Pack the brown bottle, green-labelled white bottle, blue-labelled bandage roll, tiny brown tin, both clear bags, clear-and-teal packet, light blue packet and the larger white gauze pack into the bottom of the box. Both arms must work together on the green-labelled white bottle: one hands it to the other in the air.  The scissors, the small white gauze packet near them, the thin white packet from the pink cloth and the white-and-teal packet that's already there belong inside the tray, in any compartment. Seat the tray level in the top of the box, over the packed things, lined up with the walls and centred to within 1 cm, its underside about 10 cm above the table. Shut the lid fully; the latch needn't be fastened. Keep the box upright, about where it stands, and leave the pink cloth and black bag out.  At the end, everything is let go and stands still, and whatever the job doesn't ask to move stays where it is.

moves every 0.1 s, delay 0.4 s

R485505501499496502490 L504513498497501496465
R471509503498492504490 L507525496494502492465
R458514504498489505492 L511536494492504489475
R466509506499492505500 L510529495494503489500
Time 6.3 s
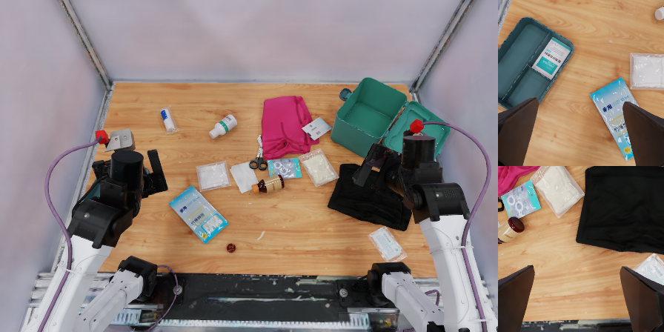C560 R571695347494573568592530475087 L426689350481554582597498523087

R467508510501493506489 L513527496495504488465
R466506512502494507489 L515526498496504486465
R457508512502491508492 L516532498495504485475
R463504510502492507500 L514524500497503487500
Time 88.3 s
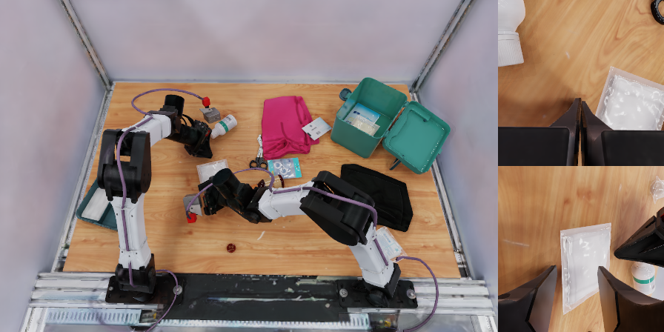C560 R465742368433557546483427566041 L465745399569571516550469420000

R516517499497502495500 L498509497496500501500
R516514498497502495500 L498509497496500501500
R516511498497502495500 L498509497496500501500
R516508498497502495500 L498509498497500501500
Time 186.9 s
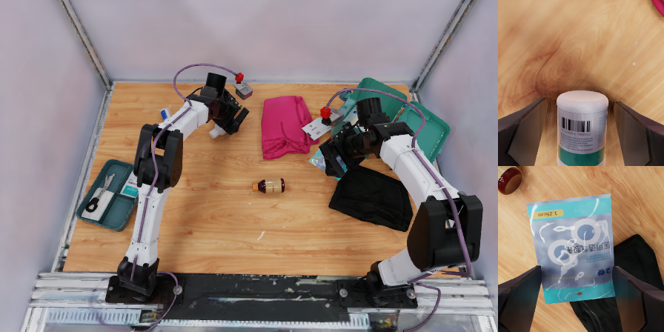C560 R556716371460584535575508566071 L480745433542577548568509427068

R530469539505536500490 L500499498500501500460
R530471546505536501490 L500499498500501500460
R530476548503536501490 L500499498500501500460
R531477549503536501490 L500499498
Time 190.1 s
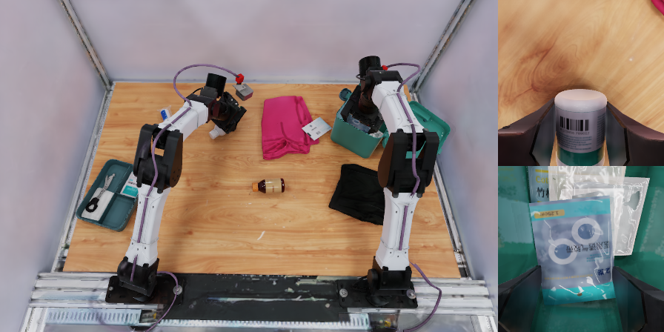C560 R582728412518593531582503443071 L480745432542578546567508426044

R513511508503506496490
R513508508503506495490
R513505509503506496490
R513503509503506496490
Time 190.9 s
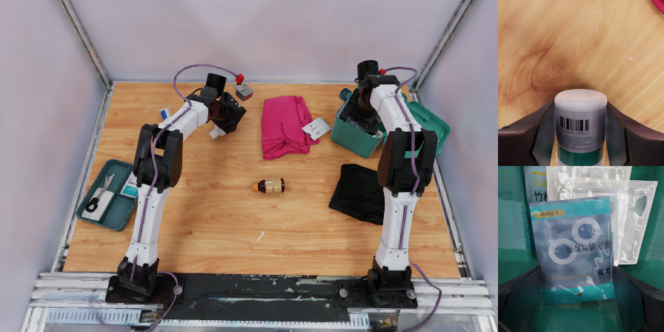C560 R582732413518593531582503443071 L480745431542578546566508426044

R513502508503506496500
R513502508503506496500
R513502508503506496500
R513503508503506496500
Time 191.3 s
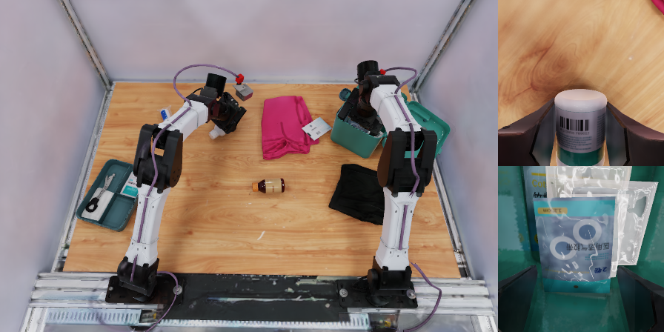C560 R583732413518593531582503443082 L480745431542578546566508426044

R513502508503506496500
R512502507503505496500
R511501506503505496500
R511501506503504496500
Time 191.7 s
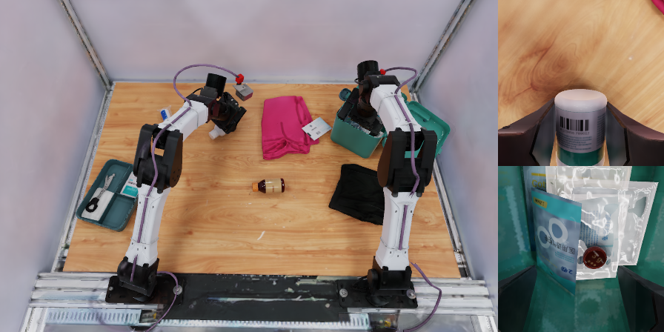C560 R583732413518593531582503443082 L480745431542578546566508426044

R511501505502504496500
R510500504502504497500
R510500504502504497500
R510500504502504497500
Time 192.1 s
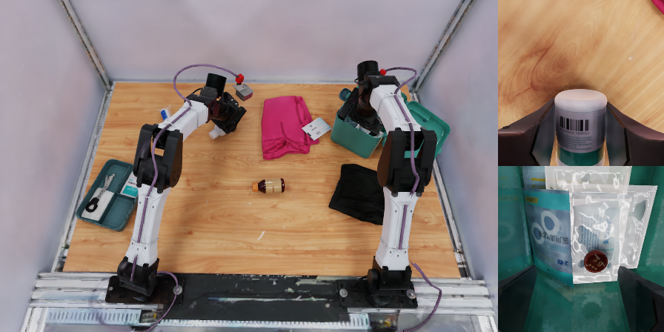C560 R583733414519593532581503442082 L480745431542578546566508426044

R510500504502504497500
R510500504502504497500
R510500504502504497500
R509500504502504497500
R507500503501503498500
R504501501
R501501501
hold
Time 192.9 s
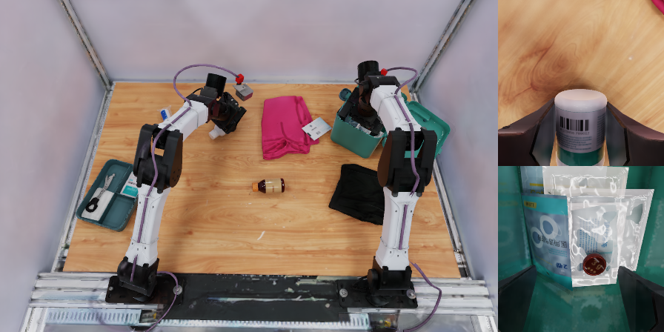C560 R584733415521592533580503440082 L480745431542578546566508426044

hold
R500479500503500499500 L501481498498499497490
R500456500506500499500 L502463496495499494490
R497439498509500500500 L506453490492498488490
R494422497512500502500 L511443489491497483490
R494427497512500502500 L509453493495497485490
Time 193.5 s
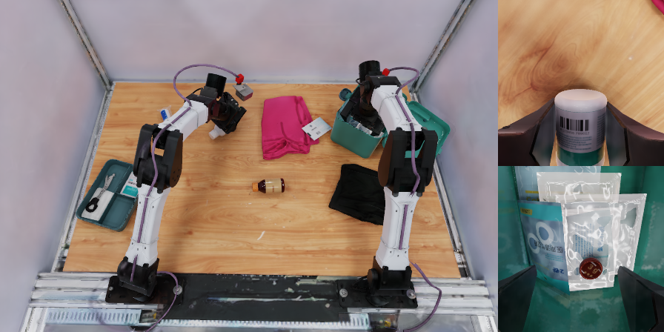C560 R586733415523592533579502439082 L480745431542578546566508426044

R488426494514499504500 L510459490493496483490
R483432491514499507500 L512466487491496481490
R483448490510499507500 L511474490492497483490
R476454485510498510500 L512472487490497481490
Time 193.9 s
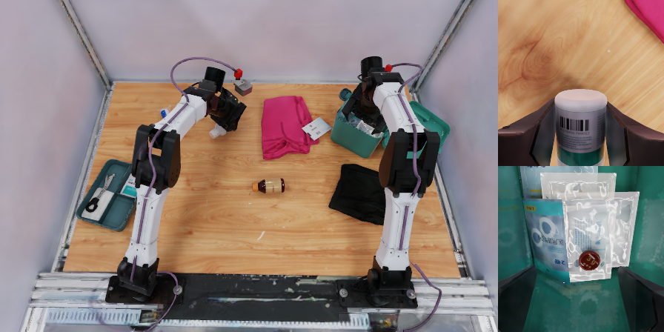C560 R586723415523590536579505438082 L481736426548579539568495427044

R469460480510497513500 L513471483488497479490
R459465475511496517500 L515469478486496476490
R451461477515496520500 L517467475485496475490
R458463488515496517500 L514473482489497480490
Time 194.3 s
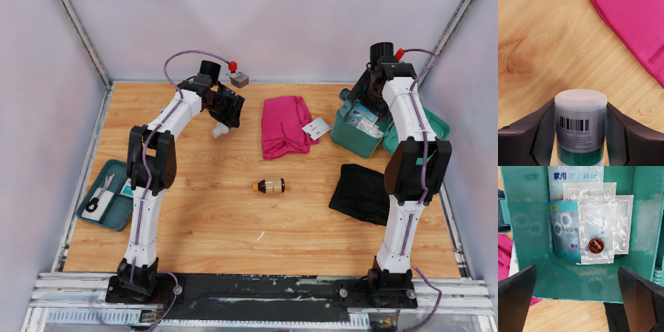C560 R585709414521586546577514438082 L484729423556575534569480430044

R456466490517496518500 L515472486490497480490
R454473490517497520500 L515473487490497479490
R458481487513497518500 L512477489492498481490
R453475487515496520500 L513473488491498480490
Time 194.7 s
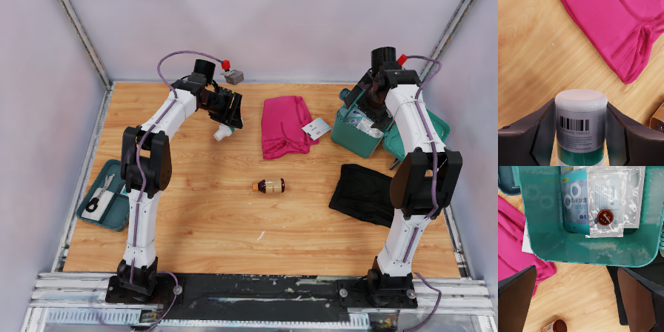C560 R576705405510586550575527439082 L487723415567569527567459439044

R451469489519496521500 L514469489492497479490
R457473489517496519500 L513471491493498480490
R454471487518496521496 L514469489492498479490
R452468490519496522500 L514467489492498478490
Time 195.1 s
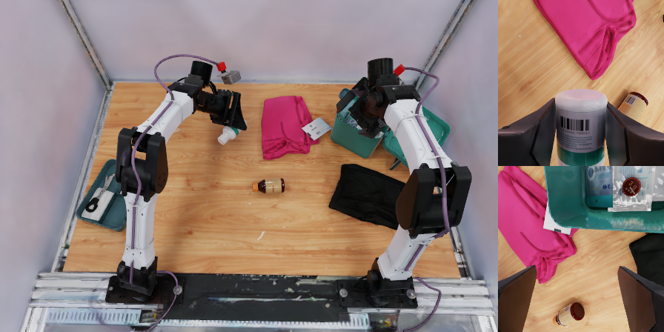C560 R568704401501583556570539441082 L489720411574564523564445446044

R458473491517496519500 L512472490493498480490
R454472488518496520500 L512470488492498479490
R453469488520496522500 L513467488492498478490
R460472489517496519500 L511470491494498480490
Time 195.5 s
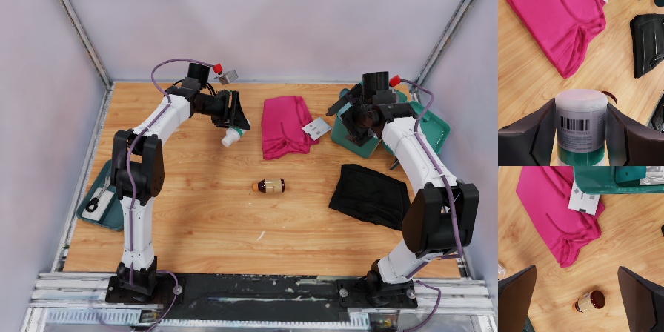C560 R558702396490576565563555446081 L492715406581555520558432455044

R457469487518496520500 L513467489493498479490
R455466488521497521500 L514465488493498478490
R461471488518497518500 L512469490495500481490
R460470486519497520500 L514467488494500479490
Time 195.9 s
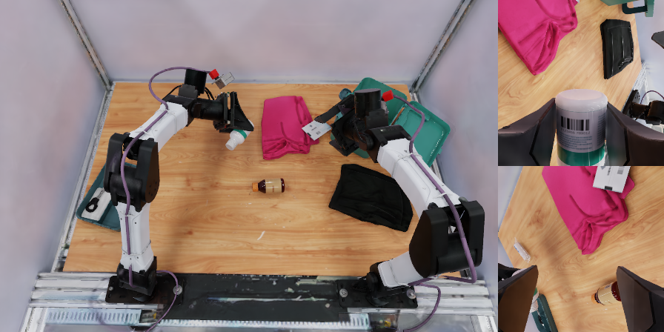C560 R547702390479566572554569452079 L495711400587545518549419466044

R462465490522500521500 L515464487493500478490
R469469491519500517500 L513470487495500481490
R464467487520500519500 L515467485494500480490
R464462488522501521500 L515463484494500479490
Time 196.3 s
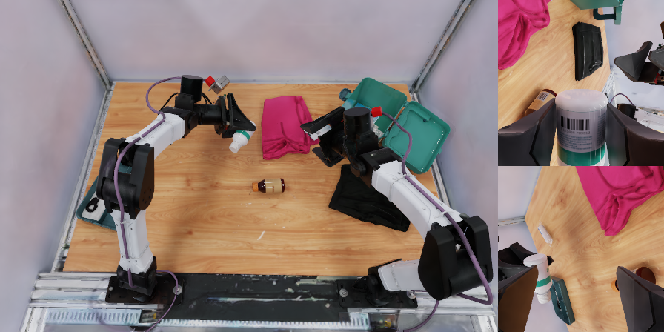C560 R536701385468554578544581461079 L497706396592534520538410478044

R472466490519501518500 L511468487496500482490
R470466487519500518500 L511467486496500482490
R474462491519502519500 L510467488497499482490
R474466489519502518500 L509469487496499483490
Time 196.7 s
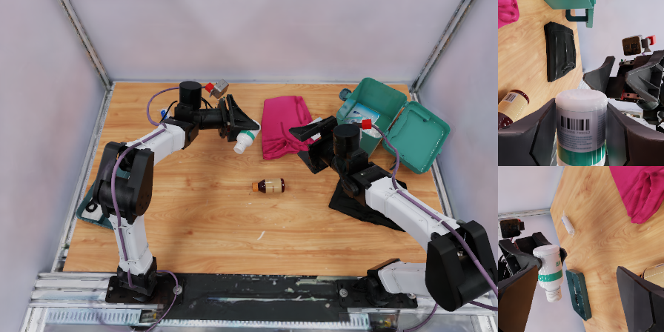C560 R526699380462538584530591472079 L501700391596520521522403491044

R479471490515500514500 L507475492498499487490
R484474494513501513500 L504479499501498490490
R487476495512501512500 L502484503504498494490
R486479493511500511500 L501488504504498496490
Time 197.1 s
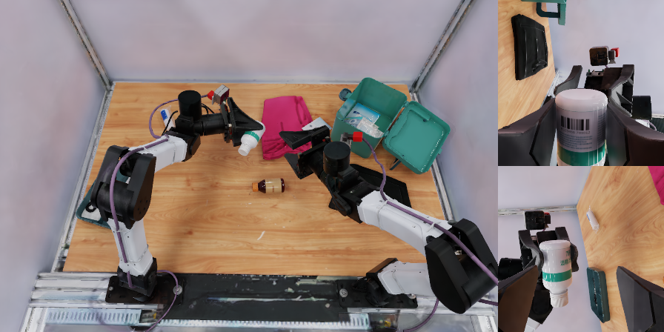C560 R518697377459525588519596482079 L503696387597510521510400500044

R485483491510499509500 L500491504504498497490
R488482492509499509500 L500492504504498497490
R488482492509499508500 L500493504505498497490
R488483492509499508500 L500493504505498497490
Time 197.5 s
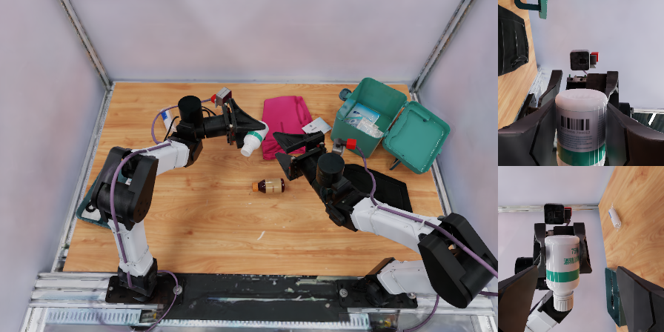C560 R513694375458513590510599491079 L505692384598503520502400504044

R488485492508499508500 L500494504505498498490
R491487493507499506500 L500495504504498498490
R494487494506499505500 L500496504504498498490
R496486495505498504500 L500496504504498498490
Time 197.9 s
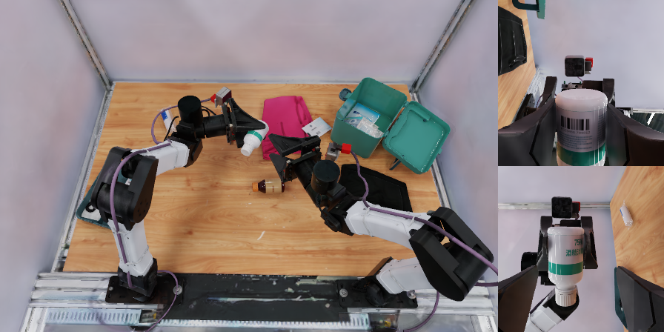C560 R510692373458505591504600496079 L505691384598502520502400503044

R496487495504498503500 L500496504504498498490
R495490494503497502500 L500496504504498498490
R495491494503497502500 L500496504504498498490
R495491494503497502500 L500496504503498498490
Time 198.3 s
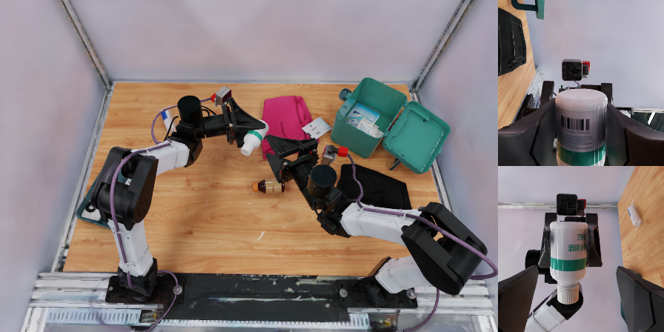C560 R509692373459501591500600499079 L505691384598502520501400503044

R495491494503497502500 L500498503
R495491494503497502500 L500500503
R495491494503497502500 L500502502
R496492495503497502500 L500503502
